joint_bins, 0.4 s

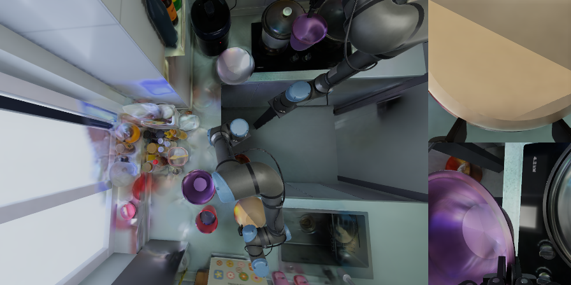R joints -108 -88 -88 -119 98 -80, 308 -413 331, -34 28 -90, 78 -45 -43, 8. L joints 75 -125 -86 -59 88 -141, -621 517 49, 0 0 -100, -80 -59 -1, 88. Camera -84 366 1000, 11 4 -99, -52 -85 -9

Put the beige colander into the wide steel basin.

128 128 128 128 128 128 0 139 147 97 140 128 139 255
